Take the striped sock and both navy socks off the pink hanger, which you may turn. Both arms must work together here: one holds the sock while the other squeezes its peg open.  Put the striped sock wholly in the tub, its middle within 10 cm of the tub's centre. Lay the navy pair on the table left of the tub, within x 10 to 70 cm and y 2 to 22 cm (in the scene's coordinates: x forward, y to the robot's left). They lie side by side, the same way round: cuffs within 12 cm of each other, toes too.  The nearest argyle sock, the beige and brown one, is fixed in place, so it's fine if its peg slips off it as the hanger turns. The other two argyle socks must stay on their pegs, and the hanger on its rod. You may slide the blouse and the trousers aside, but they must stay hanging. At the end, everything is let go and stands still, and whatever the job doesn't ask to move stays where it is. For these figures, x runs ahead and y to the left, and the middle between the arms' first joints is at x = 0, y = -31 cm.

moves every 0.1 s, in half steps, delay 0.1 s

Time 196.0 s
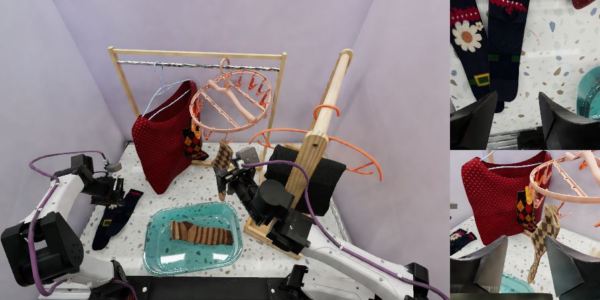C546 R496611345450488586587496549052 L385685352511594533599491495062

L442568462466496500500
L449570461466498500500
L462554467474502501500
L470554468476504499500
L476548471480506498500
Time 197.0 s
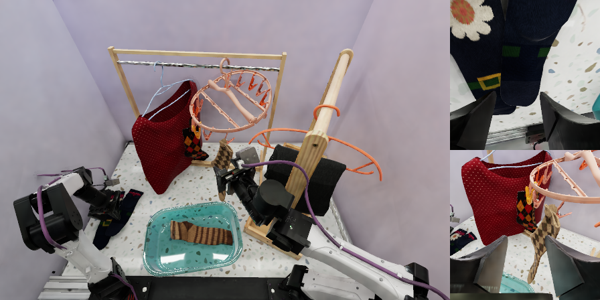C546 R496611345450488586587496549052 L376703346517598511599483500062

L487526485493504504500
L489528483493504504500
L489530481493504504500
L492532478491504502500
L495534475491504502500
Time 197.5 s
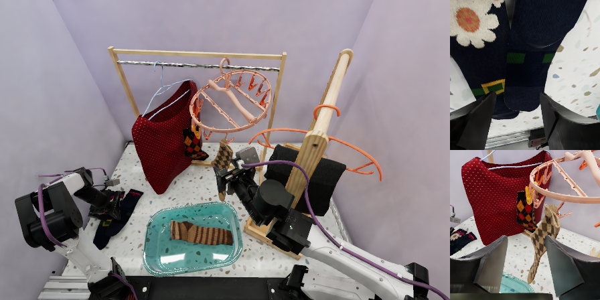C546 R496611345450488586587496549052 L375705347516598512599484500062

L497534471490502501500
L497532469490502501500
L499528467489502499500
L499526467489504499500
L500524466487504500500
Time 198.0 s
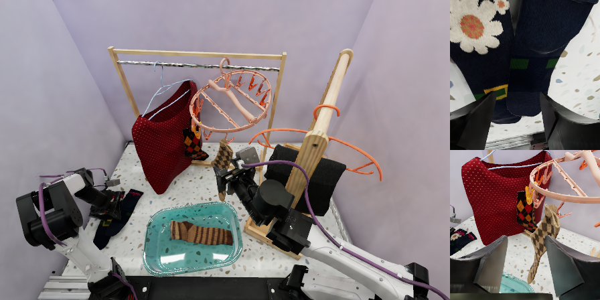C546 R496611345450488586587496549052 L375707348516598513599484500062

L501522467489504499500
L501522467489504499500
L501518470490502501500
L499512480493502501500
L499504490
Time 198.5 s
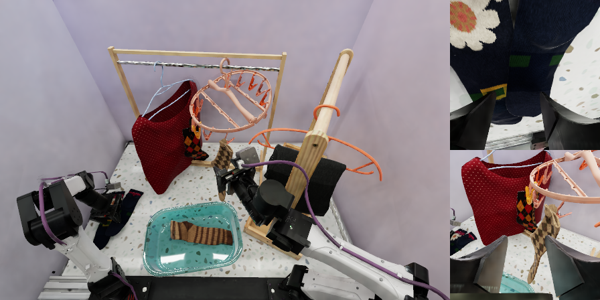C546 R496611345450488586587496549052 L375709345516598509599484499062

L498504491
L499504493
L499502493
L499502493
L500502494
L500502494
L499502493
L500502494
L500502494
L500502494
L504502492
L505502491
L511500488
L517500486
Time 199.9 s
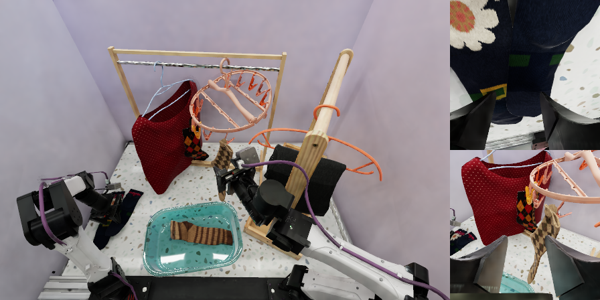C546 R496611345450488586587496549052 L375709345516598509599484498062

L524500485
L530500486
L537500488
L541498489495498497500
L546498490495496494500
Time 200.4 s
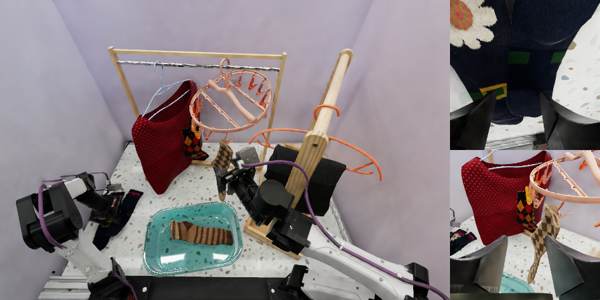C546 R496611345450488586587496549052 L375709343512599510599489496062

L550498492495494491500
L555496493497494490500
L557496497498492488500
L558496498498492488500
L557494499500492487500
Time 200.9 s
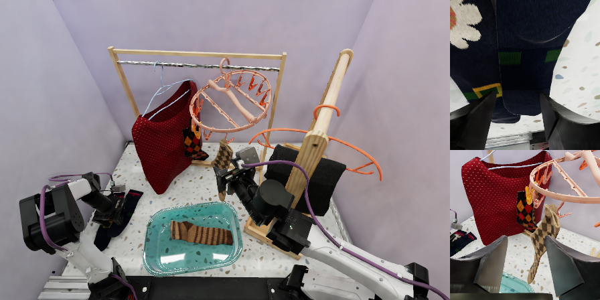C546 R496611345450488586587496549052 L379710342510599507599491496062

L551494502500492487500
L548494504501492486500
L542486504503494487500
L538478502504494486500
L537462500504494486500
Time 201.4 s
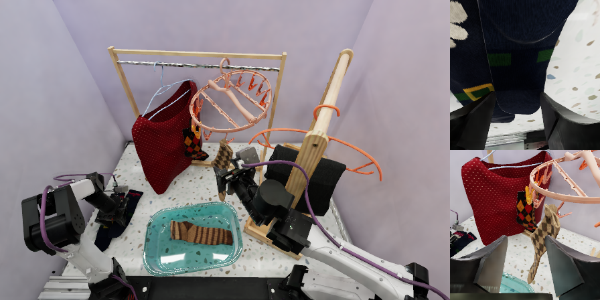C546 R496611345450488586587496549052 L382710341510599506599490497062

L534444497503494487500
L543438492504494489500
L551436489506494492500
L561448488510496494500
L573466481509496492500
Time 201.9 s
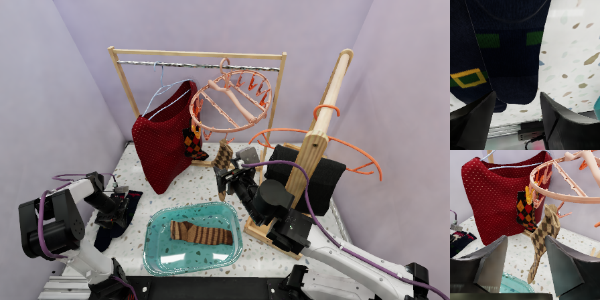C546 R496611345450488586587496549052 L385705338512599505599489497062

L566490479505494491500
L553504489504492492500
L535514505506492492500
L527520514508492494500
L521516525510494494500
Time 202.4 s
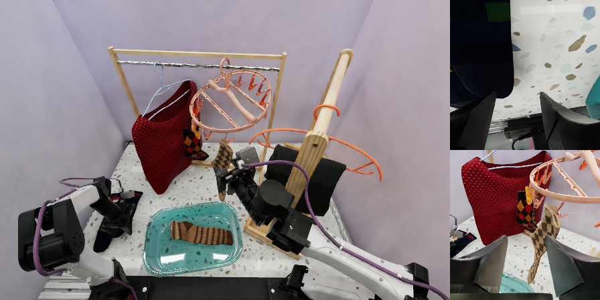C546 R496611345450488586587496549052 L393707331513599502599487497062

L517512527510494494500
L516494528512494495500
L517478527513494497500
L517446530520496502500
L518418534525496505500
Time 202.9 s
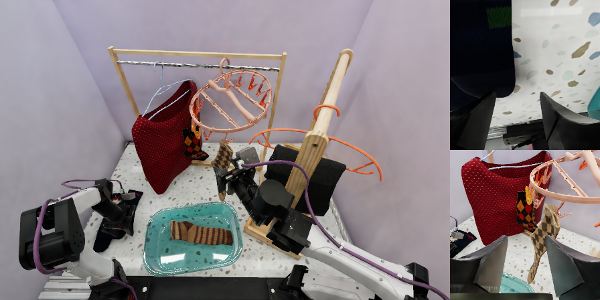C546 R496611345450488586587496549052 L393708332512599504599488498062

L521392547536500506500
L526378559542502507500
L533372574548508504500
L541372583554512502500
L548372588557514499506
